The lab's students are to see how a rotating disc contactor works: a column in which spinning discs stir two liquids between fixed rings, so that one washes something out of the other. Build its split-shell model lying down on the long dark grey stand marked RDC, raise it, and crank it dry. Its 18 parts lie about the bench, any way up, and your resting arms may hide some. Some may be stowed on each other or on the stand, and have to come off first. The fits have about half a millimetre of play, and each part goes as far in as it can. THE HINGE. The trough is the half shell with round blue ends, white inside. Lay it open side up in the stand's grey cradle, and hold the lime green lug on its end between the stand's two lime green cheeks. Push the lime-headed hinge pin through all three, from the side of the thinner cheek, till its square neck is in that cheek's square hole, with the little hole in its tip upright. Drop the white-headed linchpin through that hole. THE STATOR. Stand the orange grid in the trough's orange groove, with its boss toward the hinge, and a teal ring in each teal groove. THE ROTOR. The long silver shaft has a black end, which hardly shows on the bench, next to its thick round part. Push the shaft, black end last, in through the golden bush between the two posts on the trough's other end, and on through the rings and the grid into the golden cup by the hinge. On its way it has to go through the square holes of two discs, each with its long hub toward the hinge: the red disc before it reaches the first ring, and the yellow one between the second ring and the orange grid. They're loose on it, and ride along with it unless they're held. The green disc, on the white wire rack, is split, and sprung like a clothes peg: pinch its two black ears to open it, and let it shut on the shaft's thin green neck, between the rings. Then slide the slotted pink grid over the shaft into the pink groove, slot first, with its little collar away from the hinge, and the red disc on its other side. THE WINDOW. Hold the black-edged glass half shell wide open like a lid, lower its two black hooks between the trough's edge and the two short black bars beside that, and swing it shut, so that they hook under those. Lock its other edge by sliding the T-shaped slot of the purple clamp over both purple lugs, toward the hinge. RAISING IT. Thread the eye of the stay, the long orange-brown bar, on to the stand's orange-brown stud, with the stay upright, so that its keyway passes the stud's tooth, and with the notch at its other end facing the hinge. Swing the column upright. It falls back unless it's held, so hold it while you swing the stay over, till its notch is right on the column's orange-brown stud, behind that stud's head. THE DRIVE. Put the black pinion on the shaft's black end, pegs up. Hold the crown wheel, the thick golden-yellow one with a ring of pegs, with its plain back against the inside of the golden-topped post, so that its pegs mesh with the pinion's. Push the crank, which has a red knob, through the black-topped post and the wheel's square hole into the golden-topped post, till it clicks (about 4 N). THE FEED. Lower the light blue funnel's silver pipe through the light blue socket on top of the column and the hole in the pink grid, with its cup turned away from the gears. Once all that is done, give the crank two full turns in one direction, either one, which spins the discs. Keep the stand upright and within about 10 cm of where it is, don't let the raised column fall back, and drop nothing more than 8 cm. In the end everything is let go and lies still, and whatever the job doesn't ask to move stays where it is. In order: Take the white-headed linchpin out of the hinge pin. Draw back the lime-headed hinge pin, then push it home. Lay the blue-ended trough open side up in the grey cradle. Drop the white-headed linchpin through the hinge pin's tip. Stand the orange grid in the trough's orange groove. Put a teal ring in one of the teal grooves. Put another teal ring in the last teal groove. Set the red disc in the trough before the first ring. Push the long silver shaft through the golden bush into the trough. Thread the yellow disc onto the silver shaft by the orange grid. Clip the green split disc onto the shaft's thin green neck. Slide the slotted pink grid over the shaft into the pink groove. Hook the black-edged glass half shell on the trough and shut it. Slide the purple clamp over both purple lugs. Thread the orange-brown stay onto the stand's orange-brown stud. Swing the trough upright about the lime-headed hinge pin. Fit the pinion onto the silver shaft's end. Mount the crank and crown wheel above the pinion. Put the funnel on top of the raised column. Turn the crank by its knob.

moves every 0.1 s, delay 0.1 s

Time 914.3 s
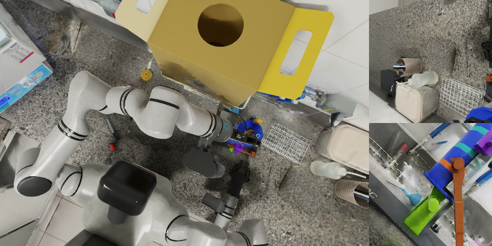C583 R563721235539506592564427477022e557675175 L549652254569570483433571523034e449623281

L495500502
L495500502
L495500502499500499500
L496500502
